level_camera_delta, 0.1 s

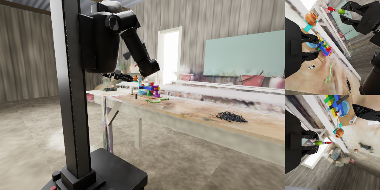R -28 -70 1416, 8 43 90, -54 -74 40, 19. L -91 96 1290, 93 31 20, 6 41 -91, 28. Camera 258, 0 18 98, 100 0 0

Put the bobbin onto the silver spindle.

R500500500500500500486 L502523483489507506501
